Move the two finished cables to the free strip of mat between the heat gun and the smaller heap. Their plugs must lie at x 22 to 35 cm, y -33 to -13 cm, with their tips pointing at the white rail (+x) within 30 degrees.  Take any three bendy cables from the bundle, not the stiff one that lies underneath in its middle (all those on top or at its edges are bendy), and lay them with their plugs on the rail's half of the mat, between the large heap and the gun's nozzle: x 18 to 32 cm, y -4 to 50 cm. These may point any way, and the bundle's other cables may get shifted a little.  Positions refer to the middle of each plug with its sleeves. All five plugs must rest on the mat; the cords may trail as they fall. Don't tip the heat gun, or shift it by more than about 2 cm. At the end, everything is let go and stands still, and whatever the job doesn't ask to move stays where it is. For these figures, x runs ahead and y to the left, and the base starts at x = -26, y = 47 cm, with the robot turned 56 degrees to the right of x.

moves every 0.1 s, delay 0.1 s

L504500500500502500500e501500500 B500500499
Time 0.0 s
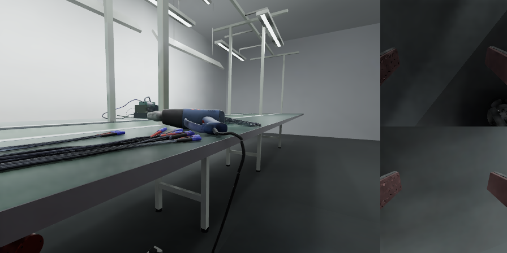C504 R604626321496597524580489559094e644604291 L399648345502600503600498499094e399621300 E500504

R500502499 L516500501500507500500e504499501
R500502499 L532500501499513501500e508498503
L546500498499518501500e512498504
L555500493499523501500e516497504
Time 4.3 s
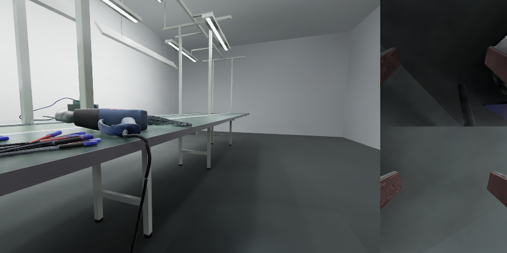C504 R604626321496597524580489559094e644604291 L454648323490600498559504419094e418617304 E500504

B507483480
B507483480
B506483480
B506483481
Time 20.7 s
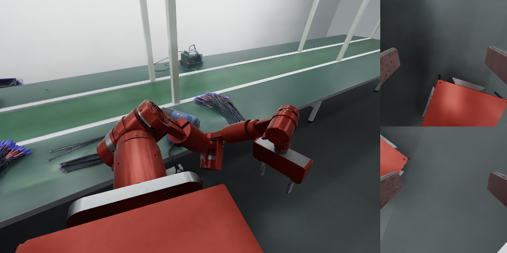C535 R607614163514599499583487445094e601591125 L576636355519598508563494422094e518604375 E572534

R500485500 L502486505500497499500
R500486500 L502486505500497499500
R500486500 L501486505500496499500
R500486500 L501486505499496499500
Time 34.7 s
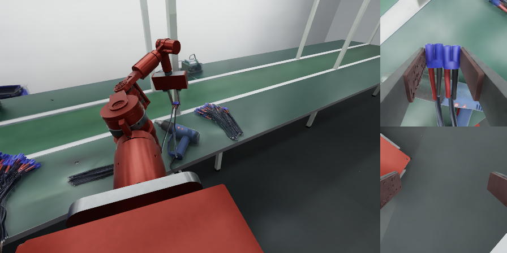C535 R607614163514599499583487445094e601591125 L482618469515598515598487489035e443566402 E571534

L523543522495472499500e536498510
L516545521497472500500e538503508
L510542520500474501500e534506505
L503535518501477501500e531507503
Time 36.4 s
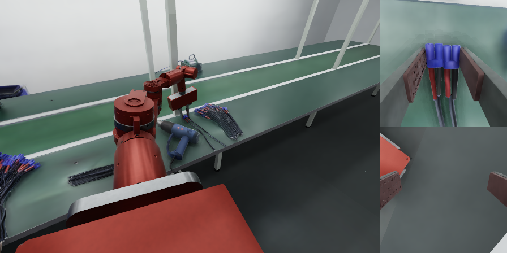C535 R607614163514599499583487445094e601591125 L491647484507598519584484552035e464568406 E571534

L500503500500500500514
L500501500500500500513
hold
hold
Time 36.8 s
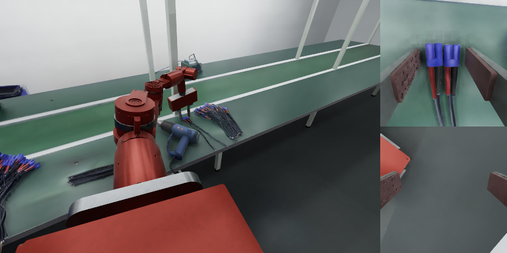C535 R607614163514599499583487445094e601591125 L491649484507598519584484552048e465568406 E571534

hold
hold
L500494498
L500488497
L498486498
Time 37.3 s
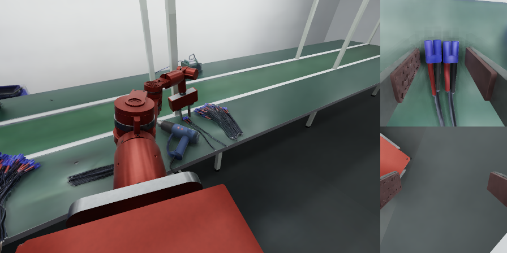C535 R607614163514599499583487445094e601591125 L492647483507598519585485551048e464568406 E571534

L499486498
L499486498
L499486498
L499487498500500500495
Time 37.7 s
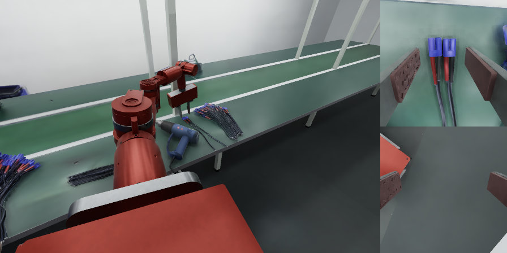C535 R607614163514599499583487445094e601591125 L491641482507598519585485551048e461566406 E571534

L499487498500500500495
L500492499500500500490
L500497500500500500490
L500499500500500500490
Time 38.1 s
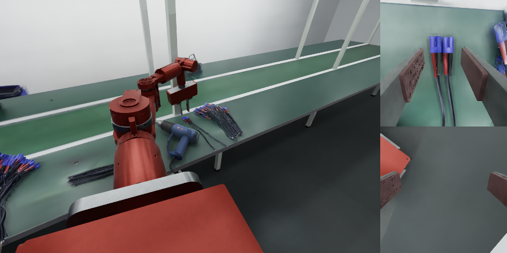C535 R607614163514599499583487445094e601591125 L491637482507598519585485551038e459565406 E571534

L500500500500500500490
L500500500500500500495
hold
hold
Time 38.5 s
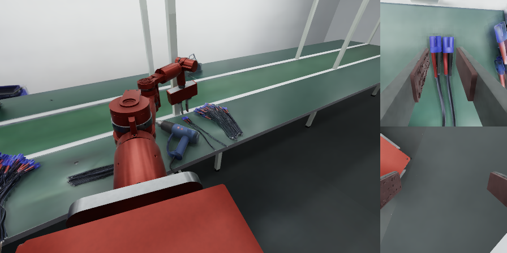C535 R607614163514599499583487445094e601591125 L491637482507598519585485551028e459565406 E571534

hold
L503499497499501500500e501500500
L514498490498506499500e501499500
L528496481497512499500e500498500
L539492472496518498500e501498500
L545488463496523498500e500498500
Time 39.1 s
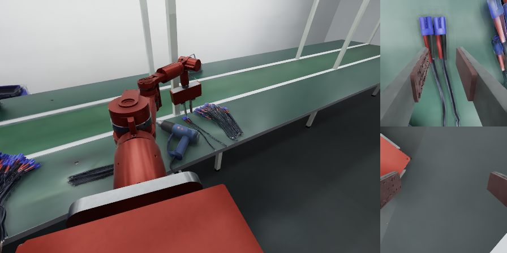C535 R607614163514599499583487445094e601591125 L499636476510599514590485540028e460565406 E571534

L548485453496527498500e499497500
L546482445496531498500e500497500
L542479439496534499500e501496500
L534477436498536500500e502496501
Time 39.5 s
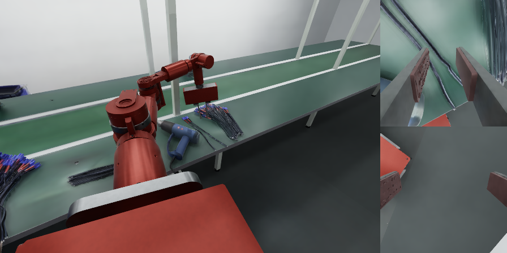C535 R607614163514599499583487445094e601591125 L519629453516599502599484498028e460564406 E572534

L526476435499537500500e501496500
L516477436500537501500e501496500
L506478440502537503500e501496500
L498481446504535503500e501496500
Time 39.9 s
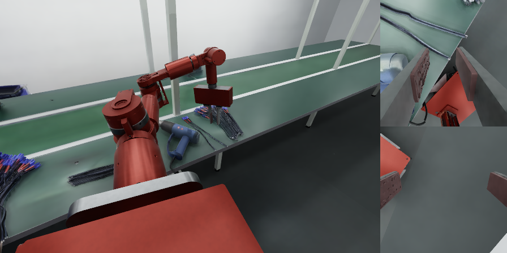C535 R607614163514599499583487445094e601591125 L529620428513599493586485450028e460562406 E572534

L492484454504532503500e500497500
L489486462505529504500e501496500
L487489470505525504500e501497500
L488492478504520503500e500498500
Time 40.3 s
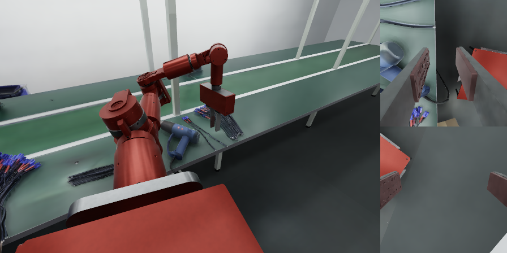C535 R607614163514599499583487445094e601591125 L525613407505600495551494414028e461561407 E572534

L490495485504514502500e500498500
L494497492502508501500e500499500
L498499498e501499500
hold
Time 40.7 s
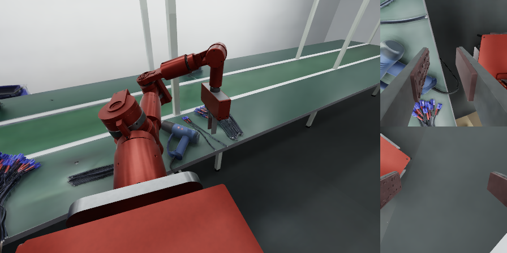C535 R607614163514599499583487445094e601591125 L521611400500600500530500405028e460560407 E572534

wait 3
B495498505
B490498510
B485497515
B483498517
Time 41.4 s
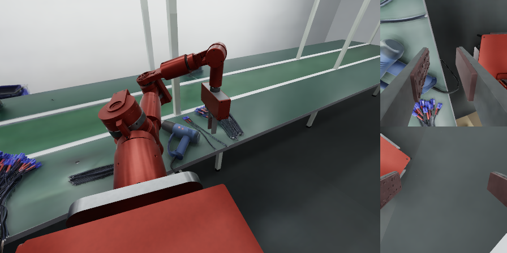C535 R607614163514599499583487445094e601591125 L521611400501600500530500405028e461560407 E572534

B482498518
B482498519
B482498519
B482498519
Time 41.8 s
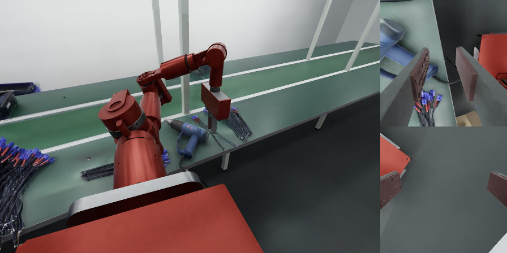C535 R607614163514599499583487445094e601591125 L521611400501600500530500405028e461560407 E572534

B482498518
B482498518
B482498518
B482498519
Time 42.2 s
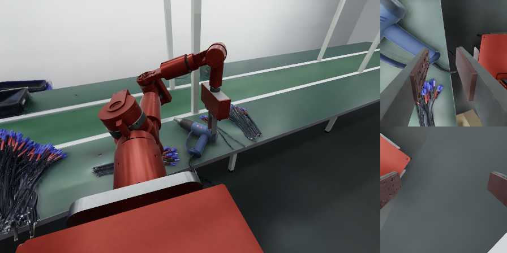C535 R607614163514599499583487445094e601591125 L521611400501600500530500405028e460560407 E572534

B482498519
B482498519
B482498519
B482498518
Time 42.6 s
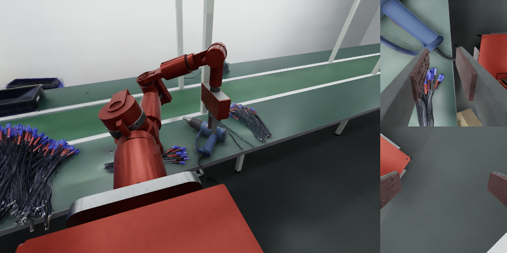C535 R607614163514599499583487445094e601591125 L521611400501600500530500405028e461560407 E572534

B482498518
B482498518
B482498518
B482498519
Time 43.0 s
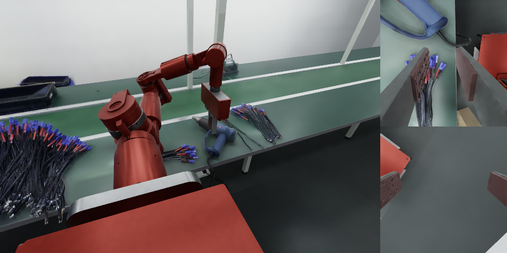C535 R607614163514599499583487445094e601591125 L521611400501600500530500405028e461560407 E572534

B482498519
B482498519
B482498518
B482498518
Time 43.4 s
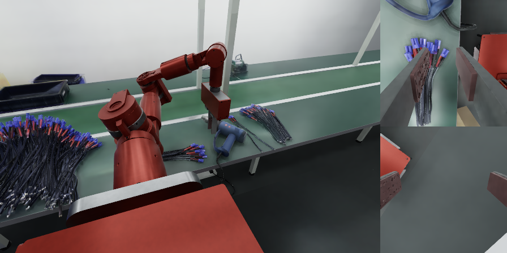C535 R607614163514599499583487445094e601591125 L521611400501600500530500405028e461560407 E572534

B482498518
B482498518
B482498519
B487499513
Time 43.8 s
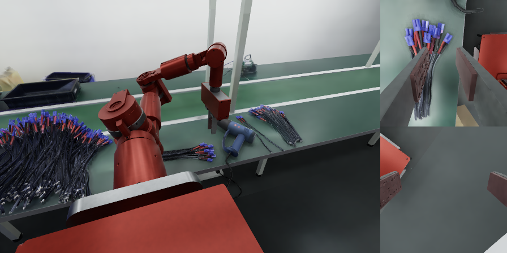C535 R607614163514599499583487445094e601591125 L521611400501600500530500405028e461560407 E572534

B492500508
hold
hold
hold
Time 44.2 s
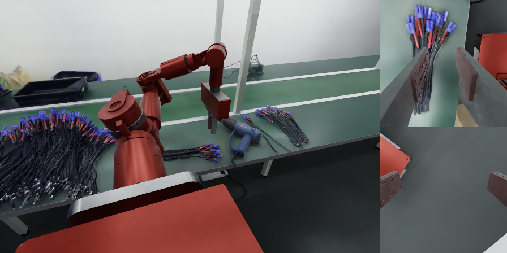C535 R607614163514599499583487445094e601591125 L521611400501600500530500405028e461560407 E572534

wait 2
L501503500498500500500e501500500
L505514502493499500500e498502500
L508526506487497499500e496505499
L507536514484495497500e493507499
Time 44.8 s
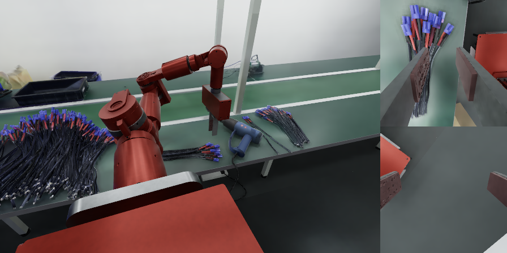C535 R607614163514599499583487445094e601591125 L523615401501600492531492405028e460561406 E572534

L504543525486492496500e491507498
L498544535490490495500e491506498
L491542539494490496500e491505498
L487535536497492497500e494504498
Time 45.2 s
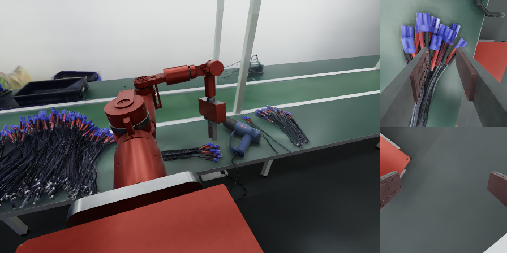C535 R607614163514599499583487445094e601591125 L524633413510596474540472412028e456564406 E572534

L490521524500495498500e495502499
L495508509e498501499
hold
hold
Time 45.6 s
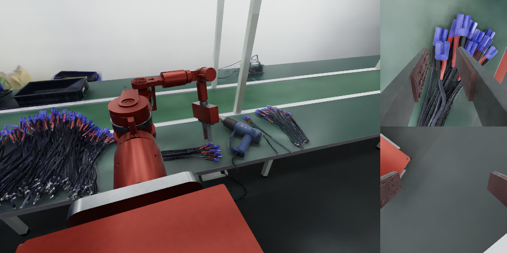C535 R607614163514599499583487445094e601591125 L521640421514595474544470415028e454565405 E572534

hold
hold
L500504500e501500500
L498512501e501501500
L497514502e501501500
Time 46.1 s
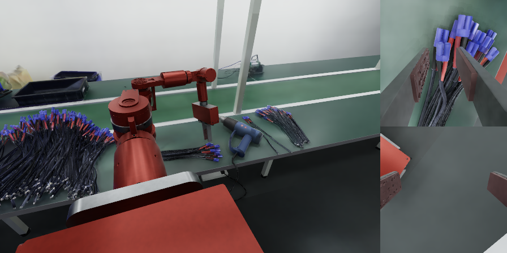C535 R607614163514599499583487445094e601591125 L521642422514596474545470415028e454565405 E572534

L499507501e501500500
hold
hold
hold
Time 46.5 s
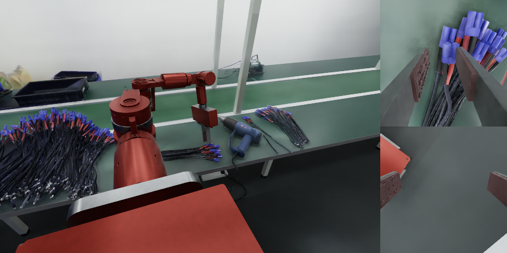C535 R607614163514599499583487445094e601591125 L520645422514596474545471416028e454565405 E572534

hold
L501500498e501500500
L504500495e501500500
L505500495e502500500
L502499497e501500500
hold
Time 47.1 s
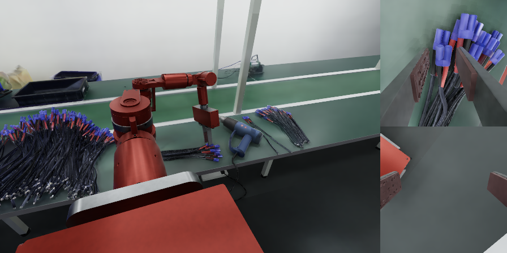C535 R607614163514599499583487445094e601591125 L522645420514595474544470415028e454565405 E572534

hold
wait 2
L499502499
L498503499499500500500
L499504499
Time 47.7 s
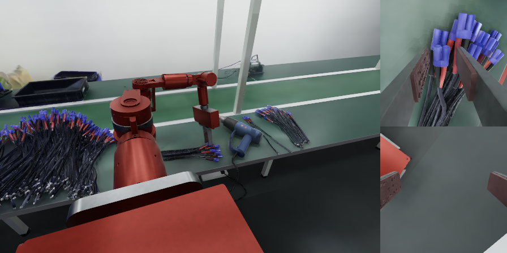C535 R607614163514599499583487445094e601591125 L522645420514595474544470415028e454565405 E572534

L500506498
L500506498
L501505498
L501503499500500500495
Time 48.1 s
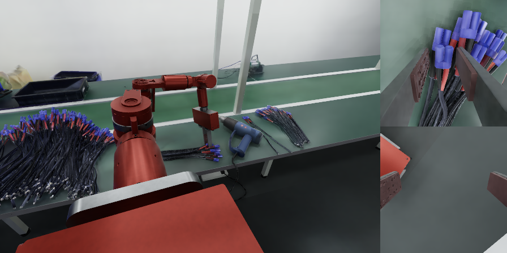C535 R607614163514599499583487445094e601591125 L521647420514595473545470416028e454566405 E572534

L500501500500500500495
L500500500500500500490
L500500500500500500490
L500500500500500500490
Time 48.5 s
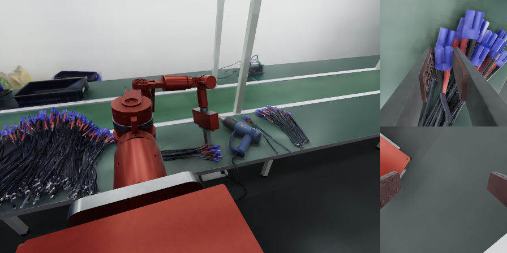C535 R607614163514599499583487445094e601591125 L521648420514595473545470416018e454566405 E572534

L500500499500500500491
L500499500500500500492
L500499500500500500495
L500500500500500500495
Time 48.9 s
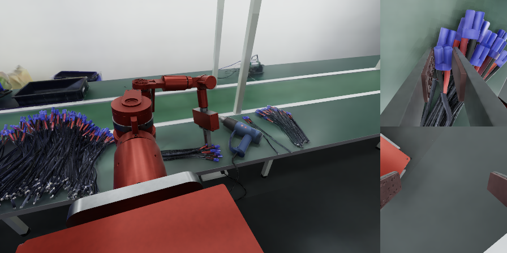C535 R607614163514599499583487445094e601591125 L521648420514595473544470416017e454566405 E572534

L500499500500500500505
L500497500
L500497500
L500498500
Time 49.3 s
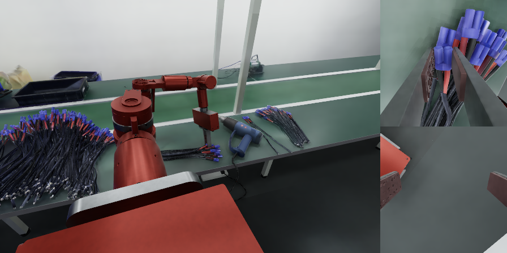C535 R607614163514599499583487445094e601591125 L521648419514595473544470416017e454566405 E572534

L500493500
L500487500
L500486500
L500486500
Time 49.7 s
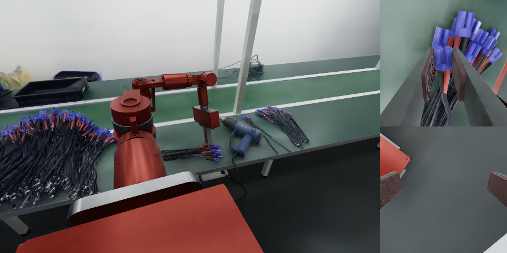C535 R607614163514599499583487445094e601591125 L521644419514595473544470416017e454565405 E572534

L500486500
L500486501
L500492501
L500498500
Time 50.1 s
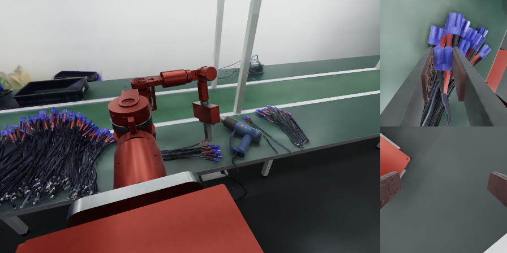C535 R607614163514599499583487445094e601591125 L522639419514595473544470416017e454565405 E572534

hold
hold
L498502510502500501500e502500500
L490509536506499502500e506500501
L477516562511499503500e509501501
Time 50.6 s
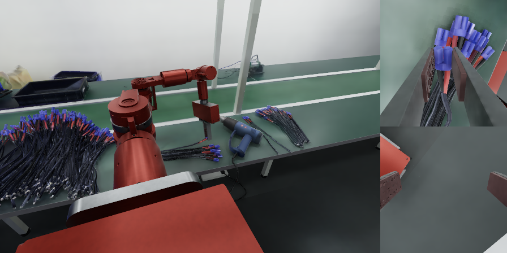C535 R607614163514599499583487445094e601591125 L520639424514596476545472415017e455565405 E572534

L464519575514500506500e510502502
L453517574514500509500e512502502
L454511560512501509500e510502501
L469505536507501506500e506502501
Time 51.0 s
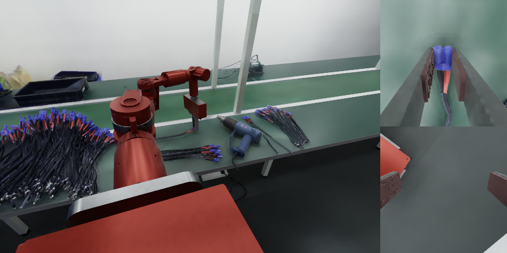C535 R607614163514599499583487445094e601591125 L504647454504600495546494412017e459566406 E572534

L488501512502500502500e502501500
L498500501
hold
hold
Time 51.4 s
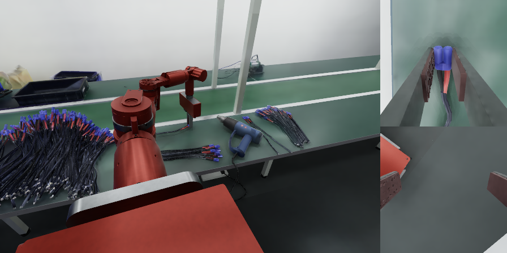C535 R607614163514599499583487445094e601591125 L498648461501600499546499411017e460566406 E572534

hold
L499501500
L499503500
L499504500
L500504500
L500504500
L500505500
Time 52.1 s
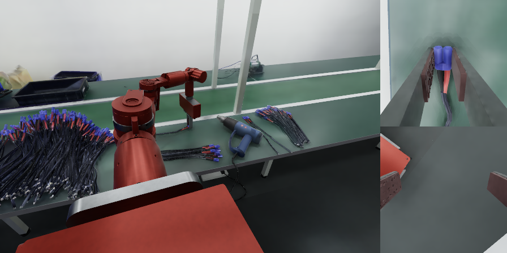C535 R607614163514599499583487445094e601591125 L498649461501600500546499411017e460566406 E572534

L500503499501500501514
L500500499501500501511
hold
hold
